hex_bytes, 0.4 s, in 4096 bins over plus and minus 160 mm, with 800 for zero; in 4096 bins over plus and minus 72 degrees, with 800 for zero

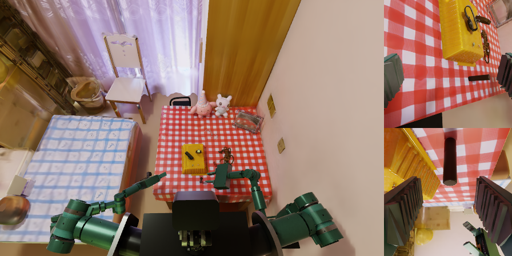R 103 1275 450, -69 70 17, -23 1 -97, 45. L -208 1235 451, 61 54 58, 69 -72 -5, 79. Camera 1383, 0 83 55, 100 0 0

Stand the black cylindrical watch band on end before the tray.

71480A5AE8027FC805721800800800800800800000
